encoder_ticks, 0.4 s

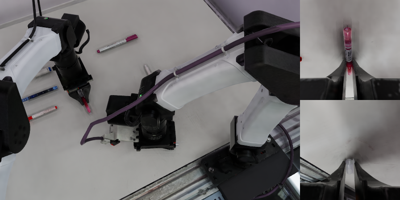R joints 54 89 42 -44 1 -11, 117 -161 12, -1 -4 -100, 91 -42 1, 14. L joints -39 148 130 -72 0 -39, 353 -9 13, 0 -1 -100, 0 -100 1, 9. Camera -110 6 718, 45 -23 -86, -46 -89 0
2664,3066,2520,1546,2055,1926,14,1602,3737,3532,1229,2049,1607,9

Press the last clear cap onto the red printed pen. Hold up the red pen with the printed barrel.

2665,3066,2528,1552,2045,1915,0,1602,3744,3681,1081,2043,1610,0
